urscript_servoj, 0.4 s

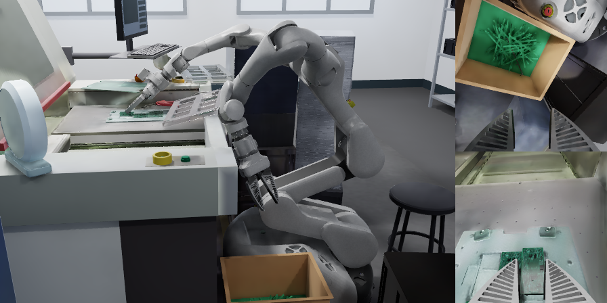R joints 71 -61 -140 -80 119 -21 -10, 766 -420 25, 75 3 -66, -1 -100 -5, 34. L joints -92 49 168 -131 -63 66 -40, 224 411 -96, -37 27 -89, -88 -41 23, 49. Camera 501 1786 599, -9 -93 -34, -100 10 0
servoj([1.2354, -1.0598, -2.4440, -1.4016, 2.0765, -0.3752, -0.1731]) # right
rq_move(182) # right
servoj([-1.6068, 0.8547, 2.9238, -2.2840, -1.1009, 1.1551, -0.6989]) # left
rq_move(150) # left

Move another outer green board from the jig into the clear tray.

servoj([1.2323, -1.0600, -2.4399, -1.3945, 2.0860, -0.3837, -0.1496]) # right
rq_move(217) # right
rq_move(149) # left
